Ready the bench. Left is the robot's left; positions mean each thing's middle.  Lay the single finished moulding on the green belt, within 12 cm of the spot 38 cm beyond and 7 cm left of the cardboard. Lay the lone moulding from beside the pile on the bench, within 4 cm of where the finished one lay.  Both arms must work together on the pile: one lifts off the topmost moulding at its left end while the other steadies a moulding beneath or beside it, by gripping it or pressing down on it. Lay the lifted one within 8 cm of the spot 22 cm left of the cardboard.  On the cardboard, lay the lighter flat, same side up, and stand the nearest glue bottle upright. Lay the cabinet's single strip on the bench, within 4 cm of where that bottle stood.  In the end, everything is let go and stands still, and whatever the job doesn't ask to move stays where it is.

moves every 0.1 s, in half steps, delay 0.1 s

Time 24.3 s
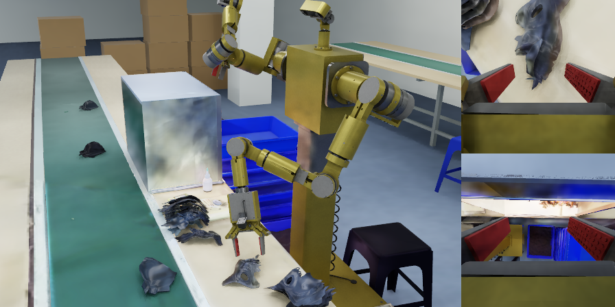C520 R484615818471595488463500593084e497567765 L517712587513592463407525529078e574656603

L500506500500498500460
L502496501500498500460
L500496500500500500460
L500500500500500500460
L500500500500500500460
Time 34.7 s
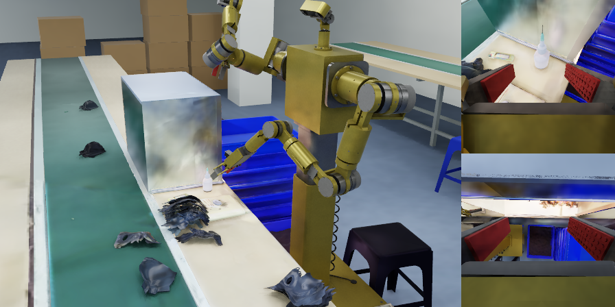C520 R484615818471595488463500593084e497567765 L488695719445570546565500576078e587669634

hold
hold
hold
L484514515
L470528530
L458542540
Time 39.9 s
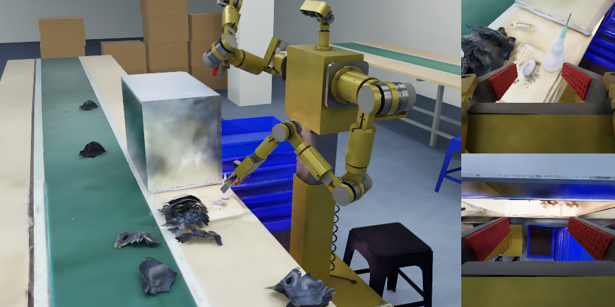C520 R484615818471595488463500593084e497567765 L498697691448577538559500580071e598673628

L420496398482468468510
L419496400486468469500e377418476
L432498390487468472500e392414452
L440494380486468474500
L450494381493468474500
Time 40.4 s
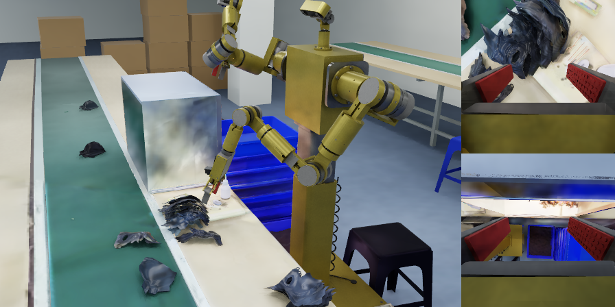C520 R484615818471595488463500593084e497567765 L478697660469594510531500595082e565653625

L456490382496468475500e431408449
L463500384497468478500e443410441
L466508379495470479500
L478522420497480486500
L489530460500490494500
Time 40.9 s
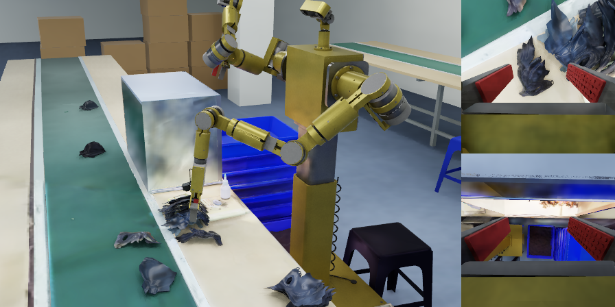C520 R484615818471595488463500593084e497567765 L469699632488599501504500600082e550633616

L495526483e494484481
L498518493e497488480
L500508494
hold
hold
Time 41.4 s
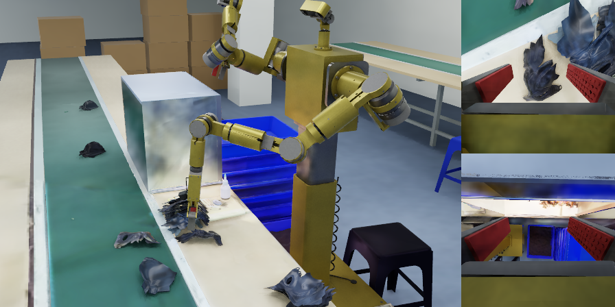C520 R484615818471595488463500593084e497567765 L467704626491600501500499600082e549629613

hold
L502528494498496499500
L504554489498492499500
L507556492
L503546497
L501532498e502498490
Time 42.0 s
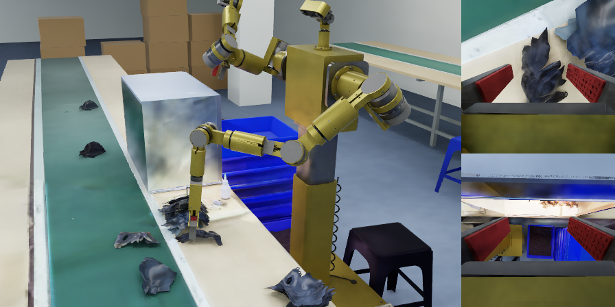C520 R484615818471595488463500593084e497567765 L468712625491600500496500600082e550631614

L503520499e499494485
L501508496500500500460
L501500498500500500460
L500500500500500500460
L498500499500500500460
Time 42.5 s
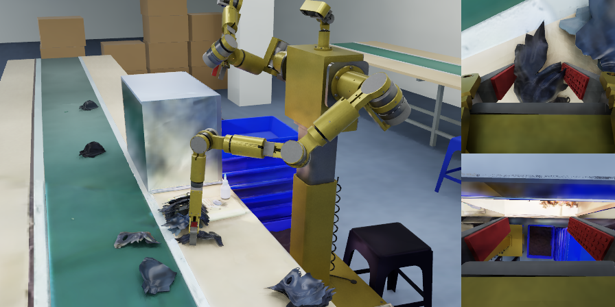C520 R484615818471595488463500593084e497567765 L468717625491600500496500600068e550631612

L500500500500500500460
L500500500500500500460
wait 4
L506474496
L510446491
L533446467
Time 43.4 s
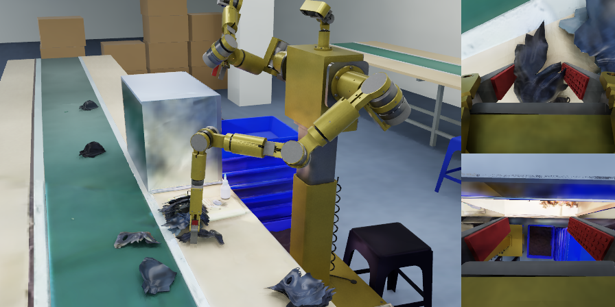C520 R484615818471595488463500593084e497567765 L469714624492600500496500600068e551632610

L558452447
L578474426
L584488422
L589500420
L590502422
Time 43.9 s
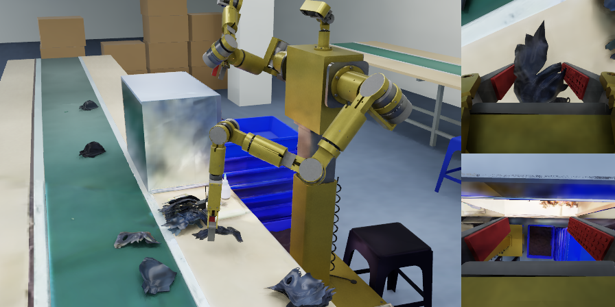C520 R484615818471595488463500593084e497567765 L487704608491600500496500600068e565640594

L594506417
L594508417
L584522427
L579536431
L552544457
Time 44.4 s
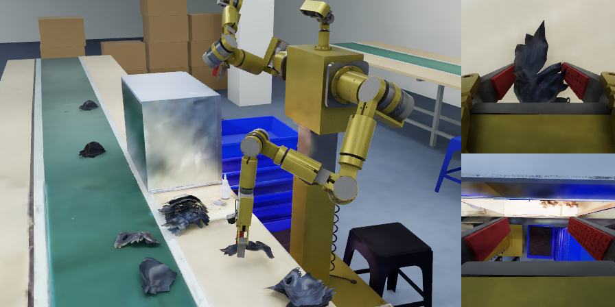C520 R484615818471595488463500593084e497567765 L510708587491600500496500600068e586647579

L527546478
L511534493
L505522498
L501510498500500500516
L502502501500500500516
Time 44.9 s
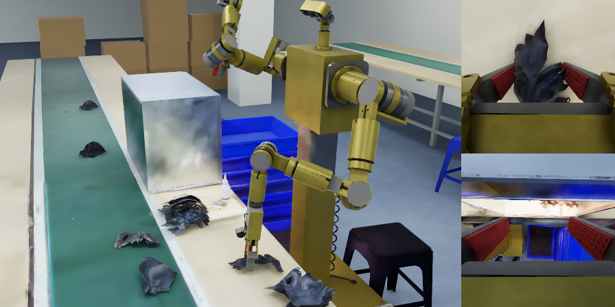C520 R484615818471595488463500593084e497567765 L515716583491600500496499600068e594650577

L500500500500500500515
L500500500500500500508
hold
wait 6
R519502524491500507500 L500472500
R537502550481500517500 L500446500
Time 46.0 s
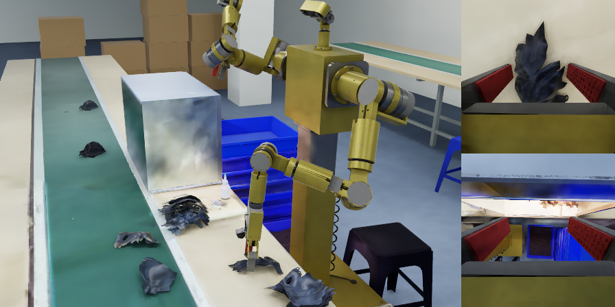C520 R485615819470594487462501593084e497563769 L516715583492600500496500600082e594650576

R557510572470500530500 L496442499
R571518586464498540500 L496450499
R565536573462498546463e561338793 L498466499
R556554557465498549463e612396824 L498478499
R535584526469500550471 L500490500
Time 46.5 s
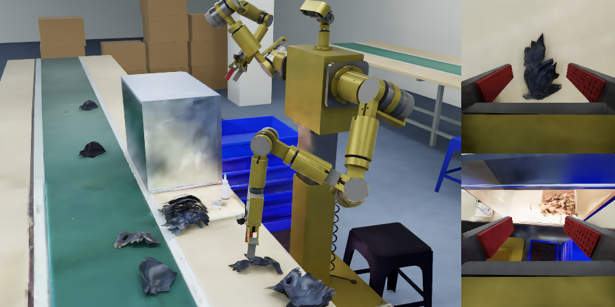C520 R501622839444574463455511589067e503531821 L516703583491600500496500600082e591647575

R515606499473500552491
R492610469478500543506
R474612450483500534500
R457606437489498524500
R447602430491496514500
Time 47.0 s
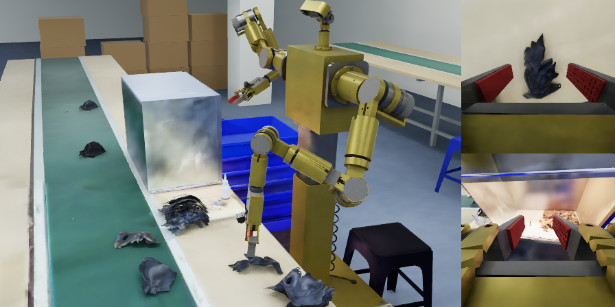C520 R501650835422540453450505587045e531550886 L516703583491600500496500600082e591646575

R439590427495496509500
R435586421499494502500
R427576420503494497500
R421568418504494495500
R418558417507492492500
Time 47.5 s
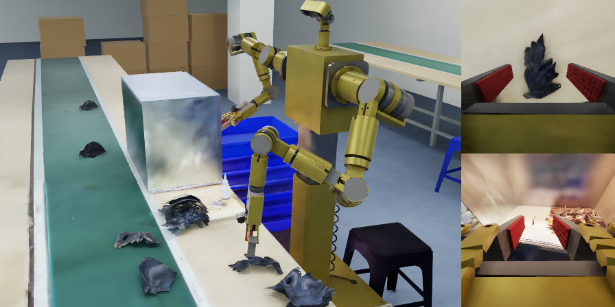C520 R484675817423539449446504584045e525579895 L516703583491600500496500600082e591646575

R417554419509492488500
R411550416511492487500
R412548419514494486500
R418550421512494485500
R421554424511494487500
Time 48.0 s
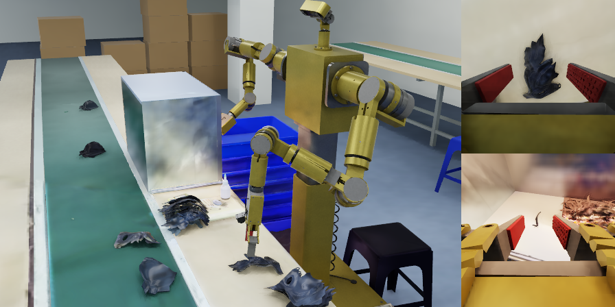C520 R462692795433555450441501581045e521591894 L516703583491600500496500600082e591646575

R445542440508494490500
R464530459504498495500
R479524477e466518477
R490514488e476504485
R494504493 Le497506508
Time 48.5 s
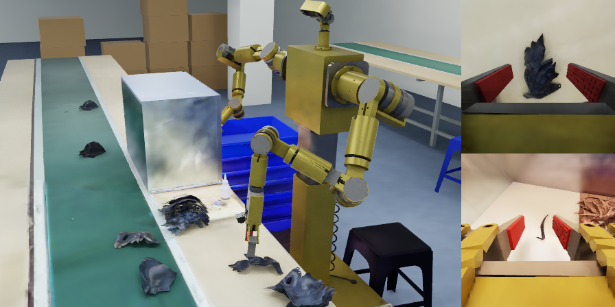C520 R450701784438561451438500579045e511603888 L516703583491600500496500600082e591646575

Le497506508
hold
hold
hold
R489522500
R478544501501504498500
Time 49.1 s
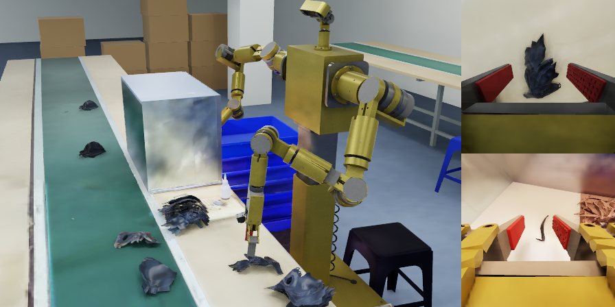C520 R450701783438561451438500579045e510603887 L516702583491600500496500600082e590647575

R480544497
R484538490
R488528491
R493518495
R497508497500500500460
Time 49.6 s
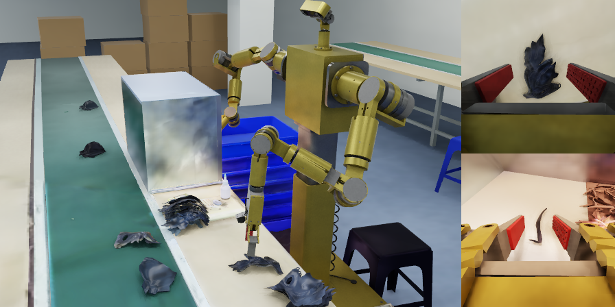C520 R445712782437562453440500580045e506610883 L516702583491600500496500600082e590647575

R498502499500500500460
R500500500500500500466
R499500502500500500485
hold
hold
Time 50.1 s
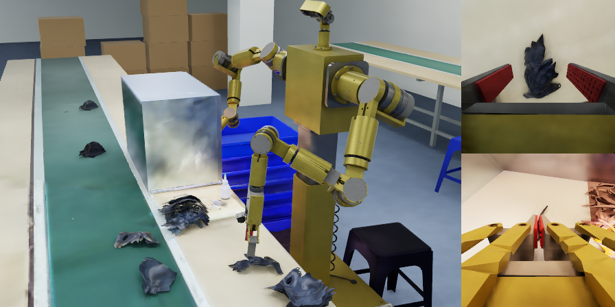C520 R444712782437562452440500580002e506610883 L516702583491600500496500600082e590647575

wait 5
R523482502499502502498
R544464503
R580468491495504502498
R608472480492508504498
R628486466493508502498
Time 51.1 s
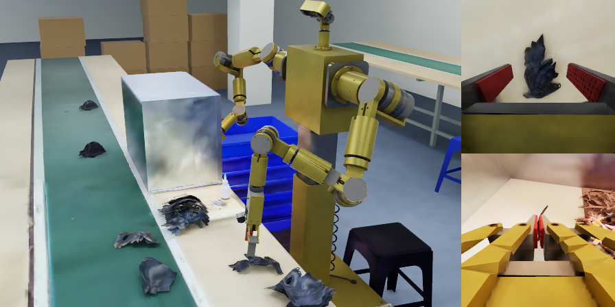C520 R455706782433558454443500582002e508612883 L516702583491600500496500600082e590647575

R625494461492508504498
R626500452491506501498
R625506450494506500498e518622432
R621504442494506498498e534628419
R618504428493504495498
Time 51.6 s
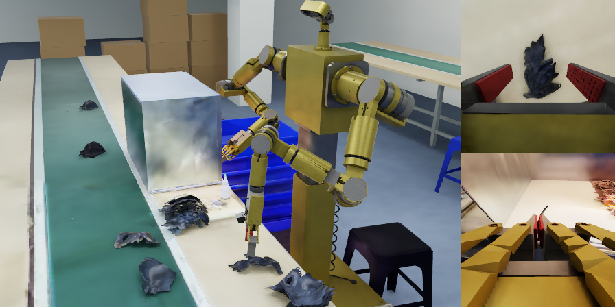C520 R487704771428553456449503586002e512638871 L516702583491600500496500600082e590647575

R603506423498506495498
R591508410499506491498
R541510404502508488498
R499510404505510487498
R451506406505512487498
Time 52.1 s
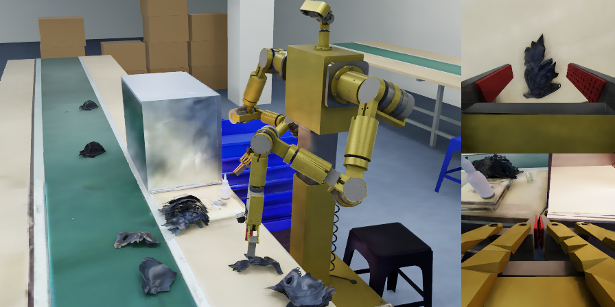C520 R507706752429558460454505589002e527663848 L516702583491600500496500600082e590647575

R420508411507514486498
R404502420510520489498
R396500428512524491498
R417492448514534497498
R438486471516542502498
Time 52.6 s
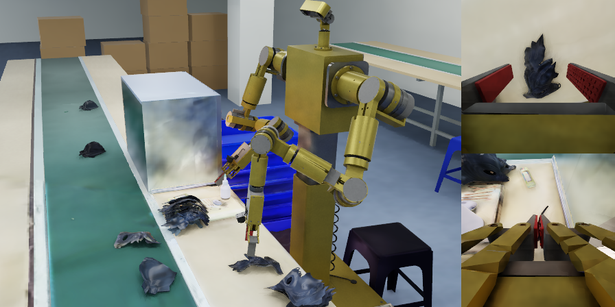C520 R484709730430569482473498596002e526668817 L516702583491600500496500600082e590647575

R465506479512530502498e544500408
R478530490506516502498e542504460
R491532497502506501498
R492518499
R496508501500500500537
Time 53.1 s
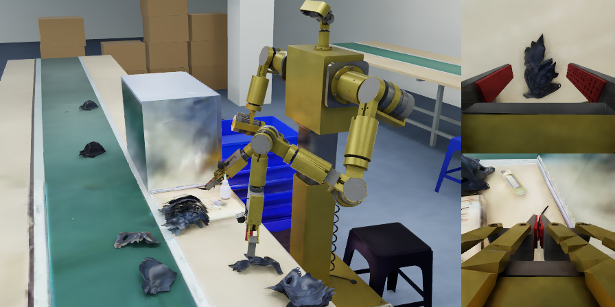C520 R476713727427569501492490599002e532668798 L516702583491600500496500600082e590647575

R498502499500502500537e510502497
R500500500500502500531e510502497
R502502501500500500512
hold
hold
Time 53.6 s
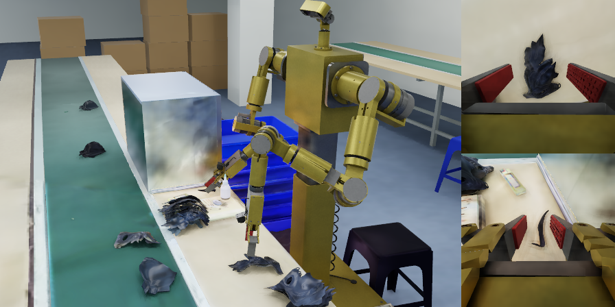C520 R475713727427569501493491599038e533668798 L516702583491600500496500600082e590647575

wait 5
R504466499
R510434497500498500500
R488428481496488505500
R463432467495480509500
R426456452494472511515
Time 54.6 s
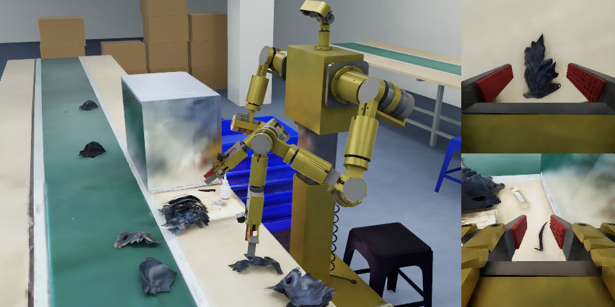C520 R474701725426567496487491599038e530667798 L516702583491600500496500600082e590647575

R397478437491464514515e444490550
R386492444491464514511e446490566
R391504448491466512500
R424520468495478509500
R460536492500490506500
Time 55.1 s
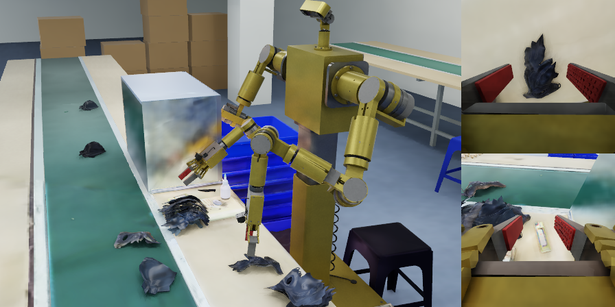C520 R449697708425557466457497590051e516664810 L516702583491600500496500600082e590647575

R484532496e519512511
R493522502e529516502
R499512502
R501504503
hold
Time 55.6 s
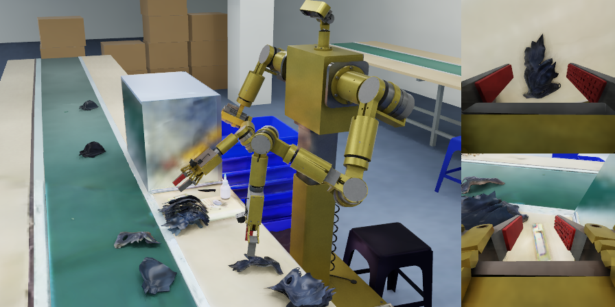C520 R446703707425556464454496588051e518665813 L516702583491600500496500600082e590647575

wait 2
R499522504496504499505
R499544508492506497505
R501546509495504496500
R500540506
R499528502e520508499
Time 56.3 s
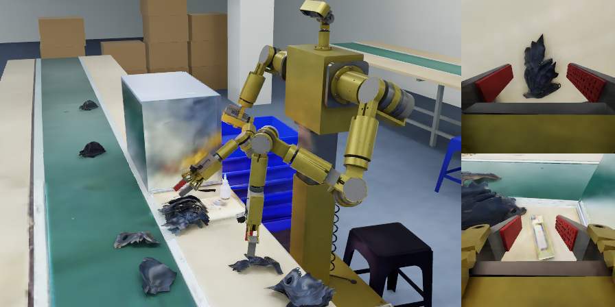C520 R446711708425556463456500590054e520666814 L516702583491600500496500600082e590647575

R499522502e520510497
R502512501500502500460
R502502501500502500460
R500500500500500500470
R500500500500500500490
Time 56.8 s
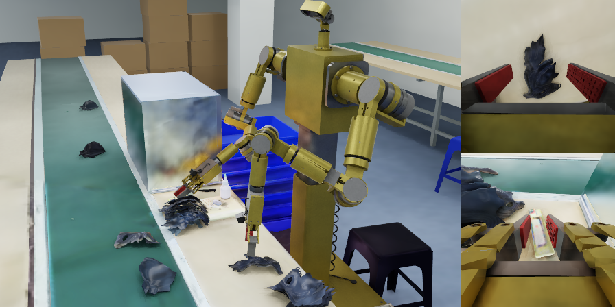C520 R446714708425555464456499590026e523667814 L516702583491600500496500600082e590647575

R500500500500500500490
R500500500500500500490
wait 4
R505470493
R510442489
R531424462501496498490
R550414439501492496490
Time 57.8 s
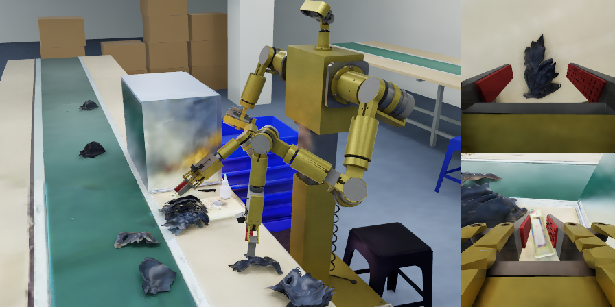C520 R448707707425556465457499590026e523667811 L516702583491600500496500600082e590647575

R564424423501492496490
R575438412502490494490
R584456411502488494490
R591468410501486496490e546488421
R597496421501482496490e550498450
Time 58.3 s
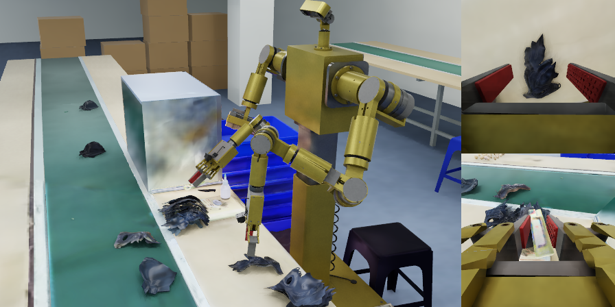C520 R466690686431560459448499586026e526664793 L516702583491600500496500600082e590647575

R606520430501480496490
R598550453501478498490
R588570468498480499490
R552570487500488500490
R523556496
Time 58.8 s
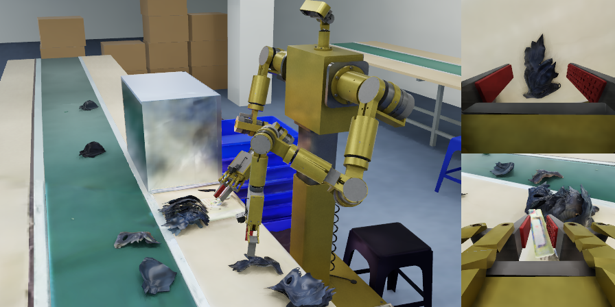C520 R490699672440561448435500576026e535665789 L516702583491600500496500600082e590647575

R506536500
R504522501500498500490
R500510500498498499516e510506508
R499504502500500500516e511504504
R501502503500500500514
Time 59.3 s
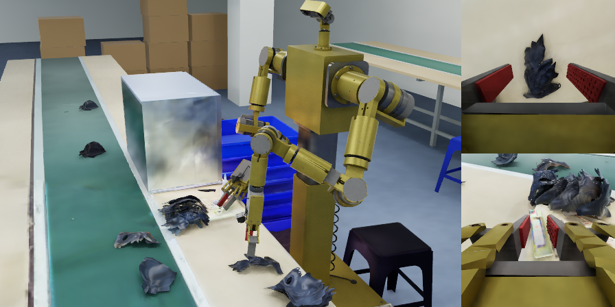C520 R493708671442561446432500574031e537667792 L516702583491600500496500600082e590647575

R500500500500500500505
hold
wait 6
R500472500 L481496523503496503500
R498446499 L462490546504492506500
R489434494501498496500 L440484570507488509500
